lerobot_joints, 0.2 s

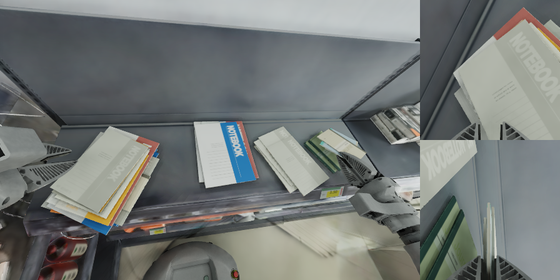R joints -104 -69 11 -98 -15 -5 -27, 516 -540 74, 97 -7 -25, 24 -8 97, 10. L joints -37 88 91 -144 -51 65 -10, 536 265 173, 54 -11 -83, -78 -43 -45, 18. Base. Camera 344 27 531, 51 -19 -84, -15 -98 13
{"right_j1.pos": -104.0, "right_j2.pos": -68.5, "right_j3.pos": 11.2, "right_j4.pos": -97.8, "right_j5.pos": -15.1, "right_j6.pos": -5.0, "right_j7.pos": -26.9, "right_grip.pos": 9, "left_j1.pos": -37.5, "left_j2.pos": 88.4, "left_j3.pos": 90.8, "left_j4.pos": -144.1, "left_j5.pos": -50.9, "left_j6.pos": 64.6, "left_j7.pos": -10.1, "left_grip.pos": 15, "forward.pos": 0.0, "left.pos": 0.0, "turn_left.pos": 0.0}

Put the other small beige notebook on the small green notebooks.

{"right_j1.pos": -101.4, "right_j2.pos": -68.5, "right_j3.pos": 8.5, "right_j4.pos": -96.3, "right_j5.pos": -15.1, "right_j6.pos": -4.5, "right_j7.pos": -27.5, "right_grip.pos": 0, "left_j1.pos": -37.5, "left_j2.pos": 88.4, "left_j3.pos": 90.8, "left_j4.pos": -144.1, "left_j5.pos": -50.9, "left_j6.pos": 64.6, "left_j7.pos": -10.1, "left_grip.pos": 15, "forward.pos": -0.2, "left.pos": -0.1, "turn_left.pos": 0.0}
